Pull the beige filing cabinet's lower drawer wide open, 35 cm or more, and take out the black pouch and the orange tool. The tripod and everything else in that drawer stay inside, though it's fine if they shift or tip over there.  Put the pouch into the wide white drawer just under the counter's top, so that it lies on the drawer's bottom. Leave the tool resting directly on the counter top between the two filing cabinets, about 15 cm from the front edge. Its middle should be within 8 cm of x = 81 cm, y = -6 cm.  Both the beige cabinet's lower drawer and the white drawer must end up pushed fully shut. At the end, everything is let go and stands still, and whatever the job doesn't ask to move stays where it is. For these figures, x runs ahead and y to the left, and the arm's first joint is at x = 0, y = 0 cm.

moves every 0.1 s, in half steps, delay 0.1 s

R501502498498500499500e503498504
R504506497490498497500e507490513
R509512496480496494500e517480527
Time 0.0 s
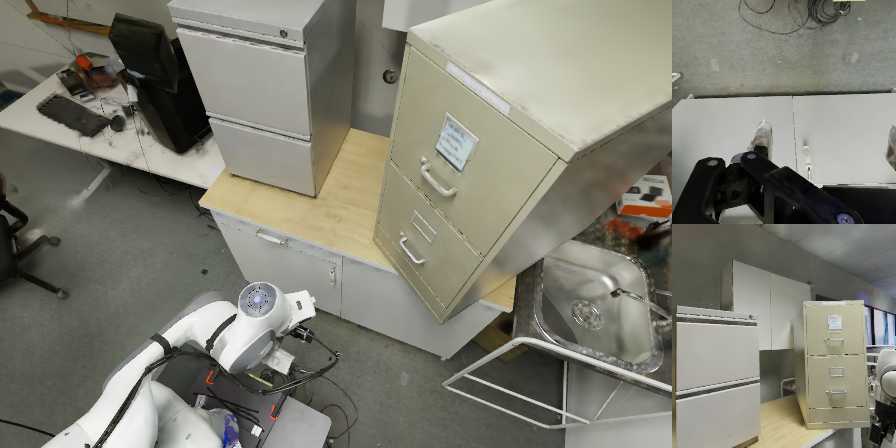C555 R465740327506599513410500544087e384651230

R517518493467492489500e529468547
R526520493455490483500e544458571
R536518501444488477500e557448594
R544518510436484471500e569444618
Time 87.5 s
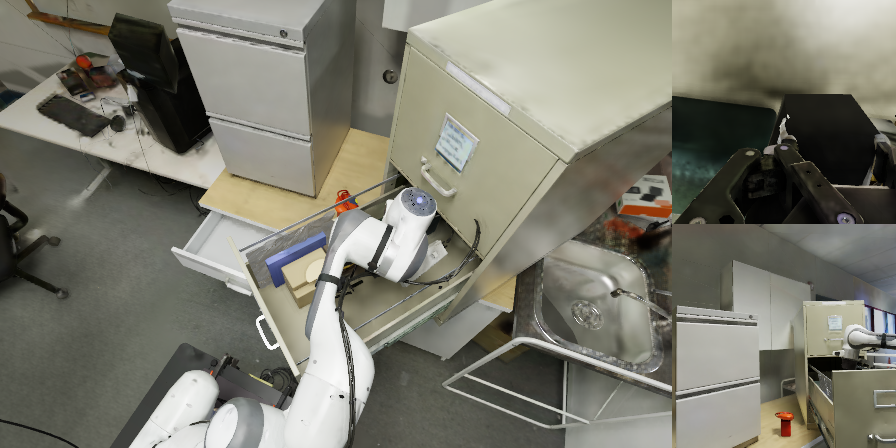C555 R527710366492598516419503441054e466668258

R494366481511502483490
R493362476511500483490
R490364472512500481490
R485368472512500481490
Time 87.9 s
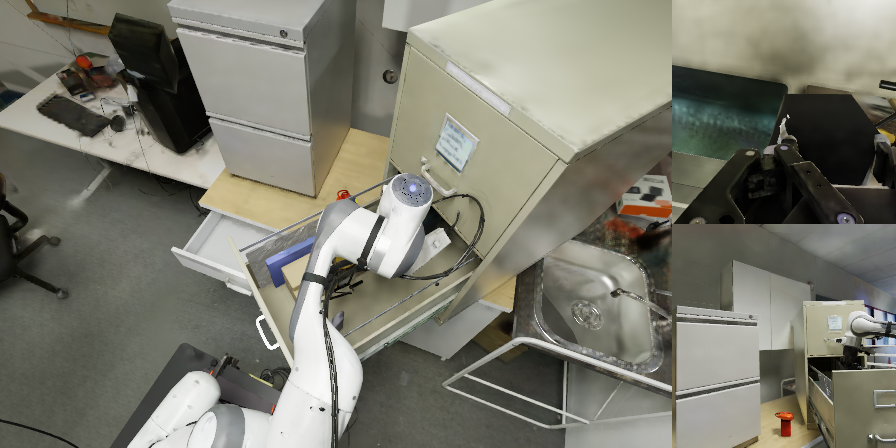C555 R526691365500597524420514442053e462663255

R478370465514500478490
R470370462517500477490
R463370458519500474490
R457376457519500472490
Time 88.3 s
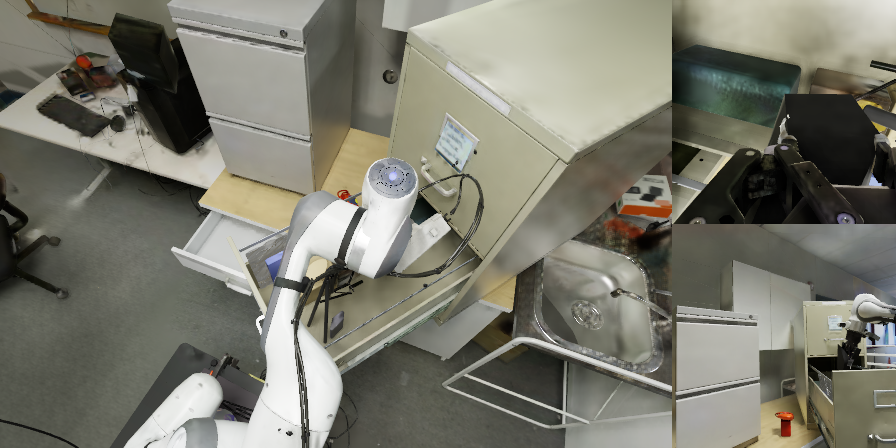C555 R521670361510594532422527443053e456659250

R462398462519502474490
R469418468518504475490
R486452479512504481490
R499478486508504489490
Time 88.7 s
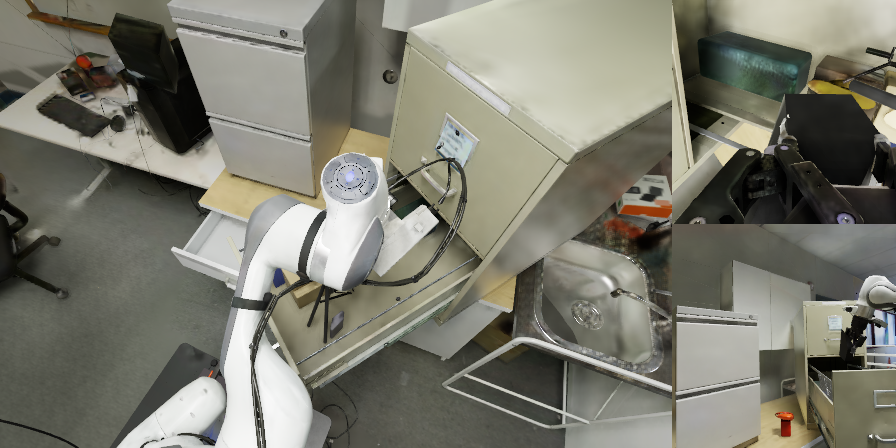C555 R515656357518590539427539444053e450657244

R507492490506506492490
R511494492506506494490
R511492492506506494490
R511492492506506494490
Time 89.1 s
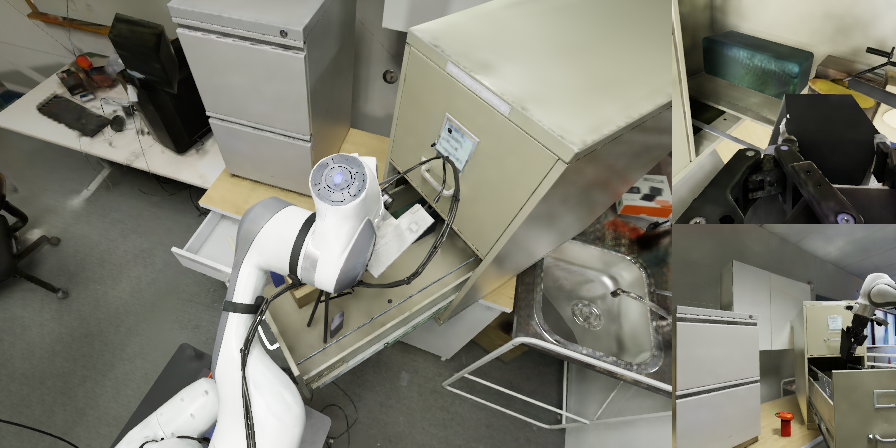C555 R515656357520590539427540445053e449656242

R506492492506504497490
R501494494
R500496496
hold
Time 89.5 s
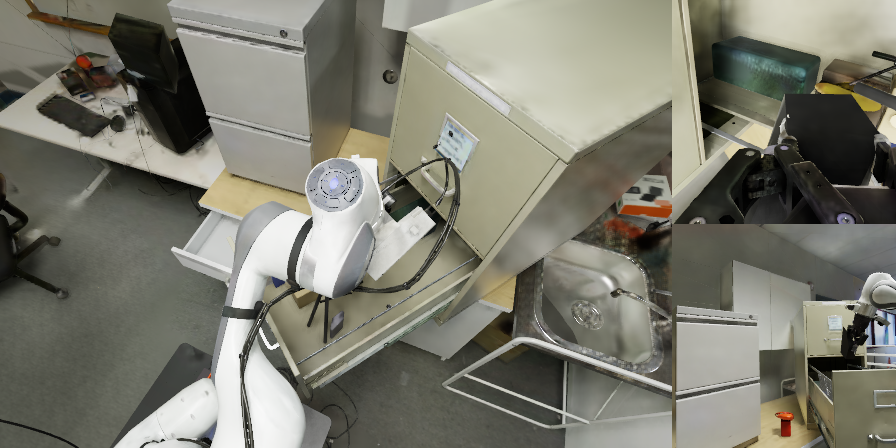C555 R516655356522589541427543447053e449657241

hold
hold
hold
hold
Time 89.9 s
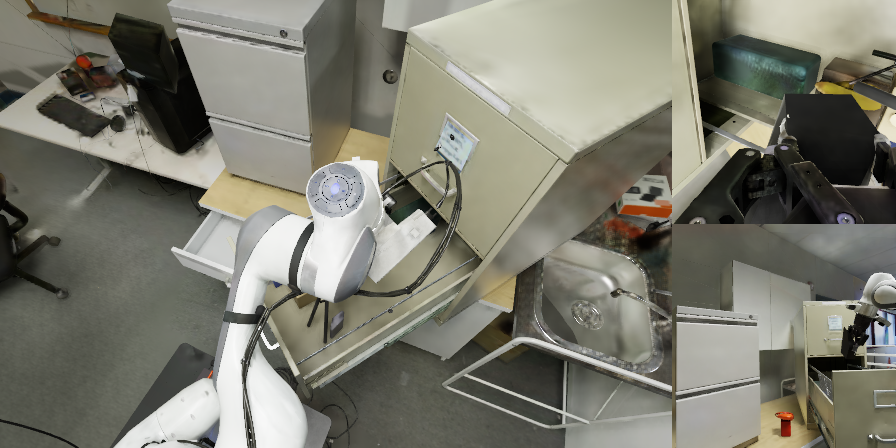C555 R515655356522588541427543447053e449657240

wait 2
R495496504497500496490e494494506
R481486515495500493490e484482514
R456474531490502485490e465466527
R430462551484504478490e442446546
R404460574477506467490e415428566
R383468597469506461490e391416590
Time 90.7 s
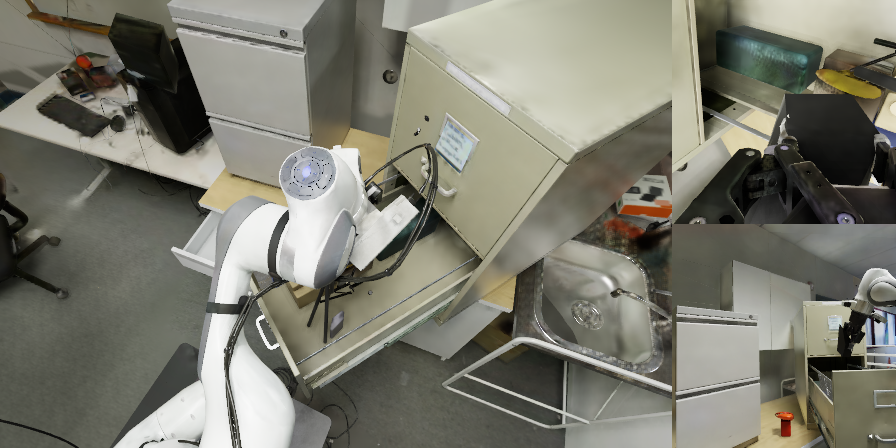C555 R506650362527588539431546445053e444653244

R367492615461508454490e369414611
R357526633456508450490e354418635
R353568649450508449490e345434656
R356614657448506450490e341454676
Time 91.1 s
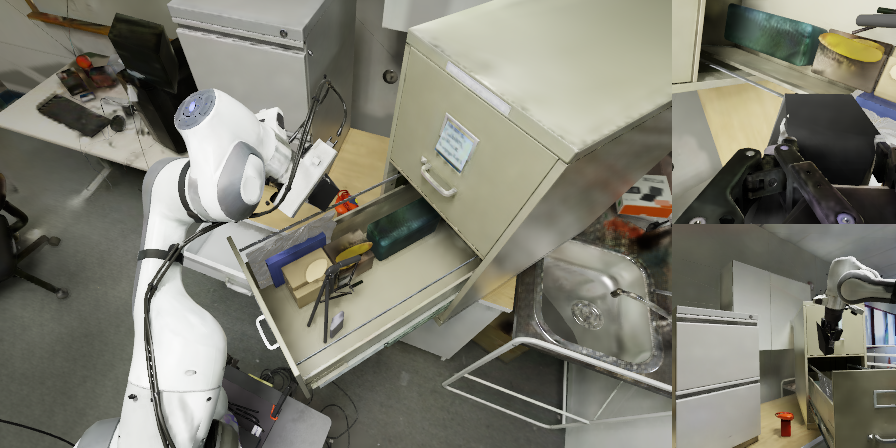C555 R479650382547585525443551436053e428644259

R364662659444504452490e346480692
R375710651441504457490e357506701
R427664604458504473490e406516652
R436690591457504479490e419536652
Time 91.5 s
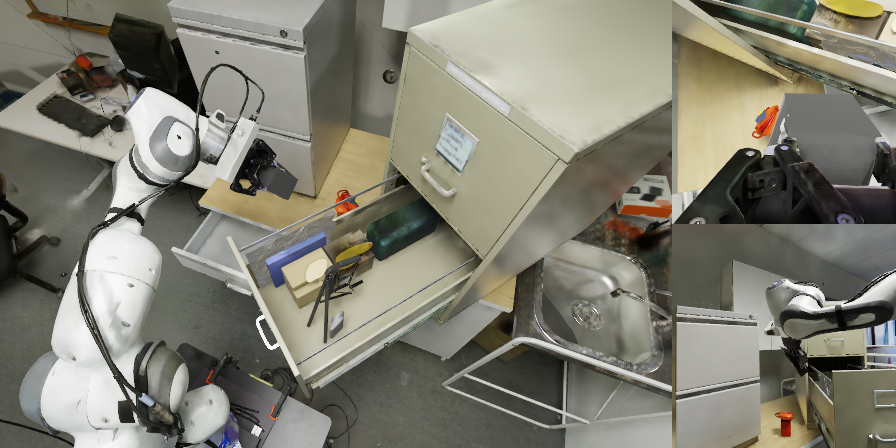C555 R455678405567574503455544422053e408641283

R441714573455502483490e430552649
R431752558450500483490e429570655
R447692540465502488490e447558617
R453714525463502489490e453572618
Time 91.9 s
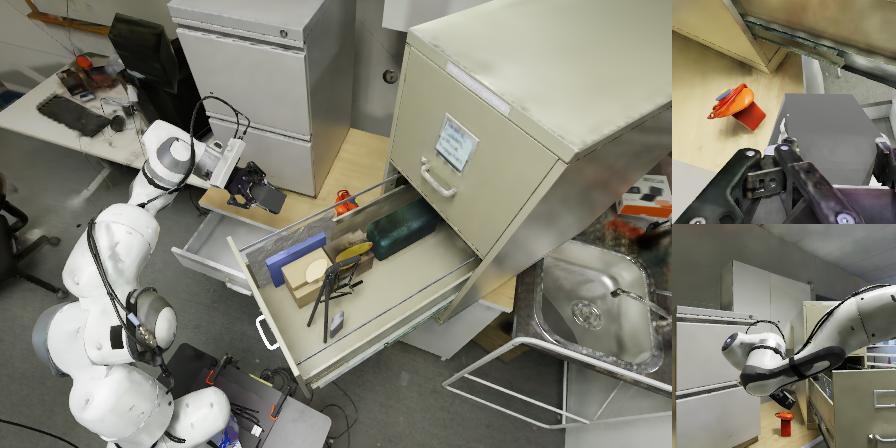C555 R445712415575565488461529413053e397648304

R464724504461502493490e463580612
R467740485459504496490e471590611
R473740470459504496490e476594605
R480712460462506498490e484590591
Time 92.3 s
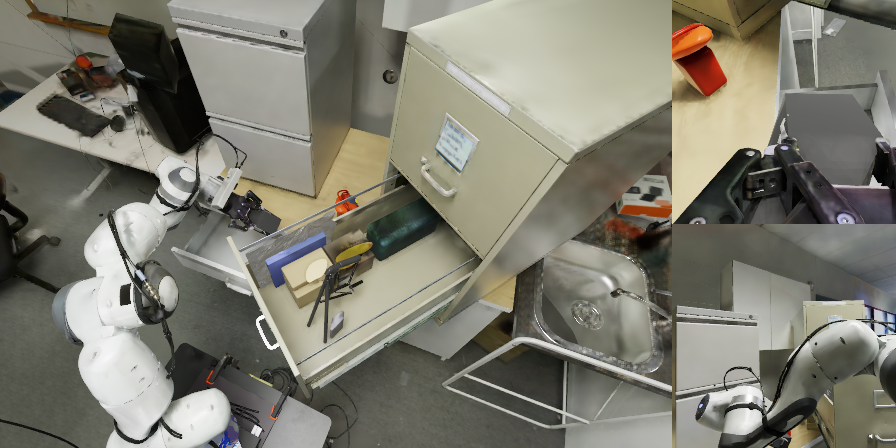C555 R438748414579557477464512407053e391660320

R487664461470506500490e491574568
R494602469483508502490e498548542
R497542485492508502490e503522520
R500502496497508505490
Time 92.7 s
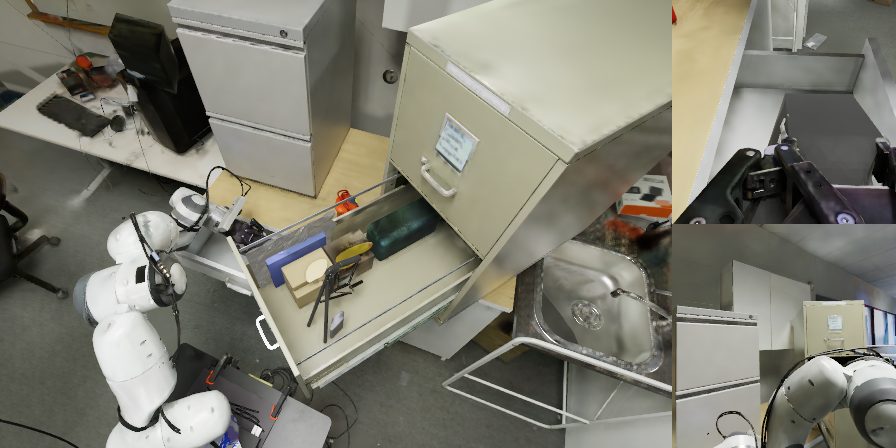C555 R436772409581551470465501406053e389670329

R502484501502508505490
R503482499500508504490
R503486495500508504490
R502488492498508504490
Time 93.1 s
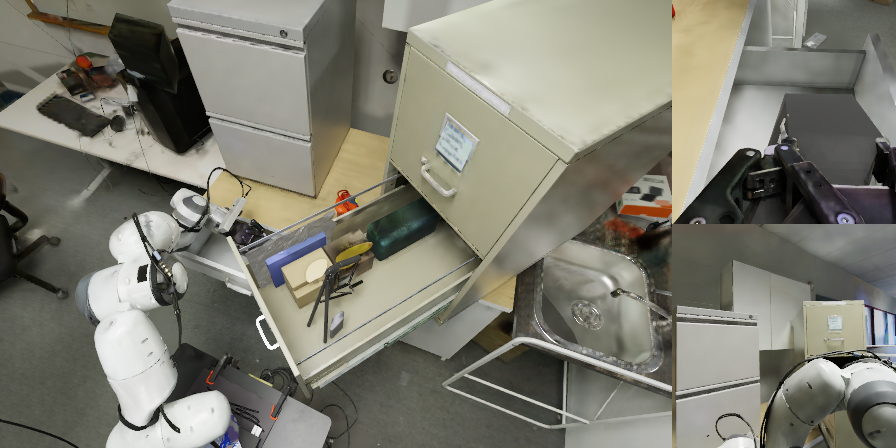C555 R436771410580552470464501407053e389670330

R500488491498508504490
R500488491498506504490
R498492495
R498494495
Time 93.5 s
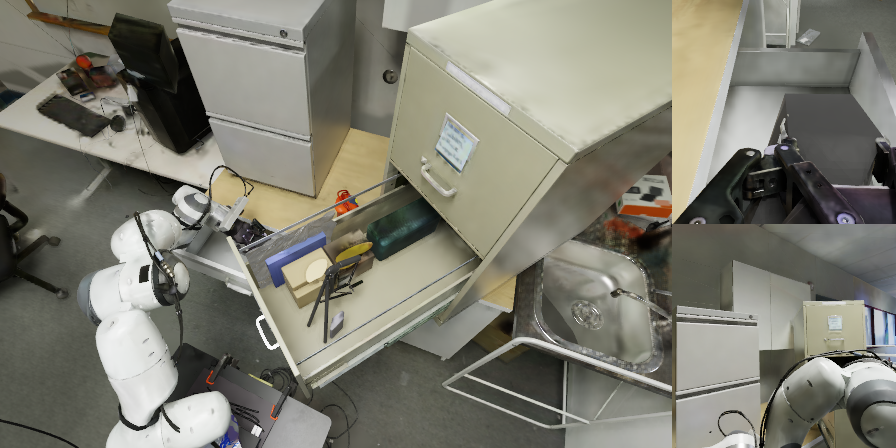C555 R436770409578553467461501408053e389670330

R499498497
hold
hold
hold
